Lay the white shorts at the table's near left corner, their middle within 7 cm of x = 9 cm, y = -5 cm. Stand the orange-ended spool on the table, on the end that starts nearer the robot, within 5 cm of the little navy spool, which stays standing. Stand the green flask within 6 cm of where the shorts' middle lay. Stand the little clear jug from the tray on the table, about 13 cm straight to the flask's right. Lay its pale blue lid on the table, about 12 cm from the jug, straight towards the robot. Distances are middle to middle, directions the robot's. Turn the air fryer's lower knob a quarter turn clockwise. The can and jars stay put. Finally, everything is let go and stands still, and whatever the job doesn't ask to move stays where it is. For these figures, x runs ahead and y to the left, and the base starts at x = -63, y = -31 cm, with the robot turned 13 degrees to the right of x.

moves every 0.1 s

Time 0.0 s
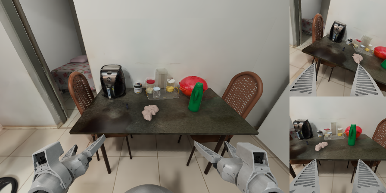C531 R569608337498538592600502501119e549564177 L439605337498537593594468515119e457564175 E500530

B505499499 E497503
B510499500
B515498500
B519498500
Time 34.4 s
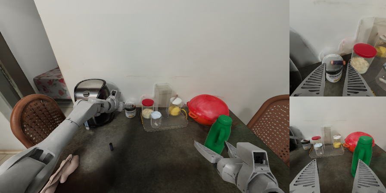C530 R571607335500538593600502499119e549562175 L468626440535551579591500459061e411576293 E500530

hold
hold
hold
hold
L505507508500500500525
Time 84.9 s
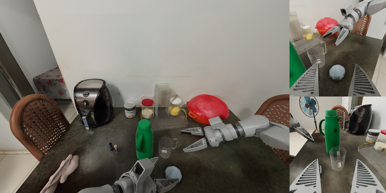C530 R552633360412545515516499599109e620573265 L524632321570548553561500420104e392576234 E500530

hold
hold
hold
hold
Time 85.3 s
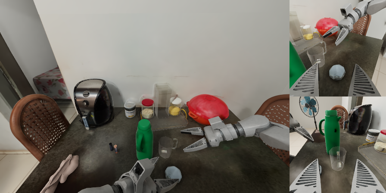C530 R552633360412545515516499599109e620573265 L524632321570548553561500420104e392576234 E500530

hold
hold
hold
hold
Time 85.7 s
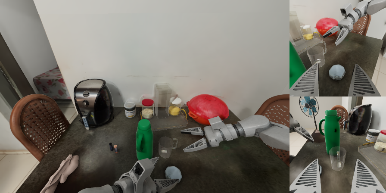C530 R552633360412545515516499599109e620573265 L524632321570548553561500420104e392576234 E500530

hold
hold
hold
hold
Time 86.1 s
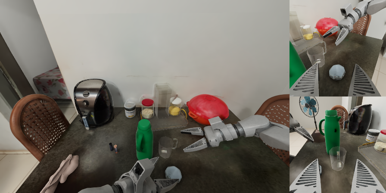C530 R552633360412545515516499599109e620573265 L524632321570548553561500420104e392576234 E500530

done
